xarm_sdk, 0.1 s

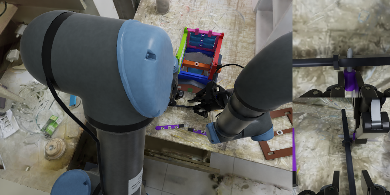R 420 -11 59, -2 76 -65, 100 3 0, 27. L 441 90 28, 0 0 -100, -3 100 0, 14. Camera 91 7 885, 36 21 -91, 23 -96 -13
right.set_servo_cartesian([419.8, -11.2, 58.6, -179.8, -49.7, 91.4])
right.set_gripper_position(264)
left.set_servo_cartesian([441.2, 89.7, 28.3, -179.8, -0.3, -178.1])
left.set_gripper_position(132)

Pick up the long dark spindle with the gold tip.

right.set_servo_cartesian([419.3, -5.6, 52.8, -179.7, -49.8, 91.3])
right.set_gripper_position(259)
left.set_servo_cartesian([442.3, 89.5, 29.9, -179.7, 0.0, -178.1])
left.set_gripper_position(0)
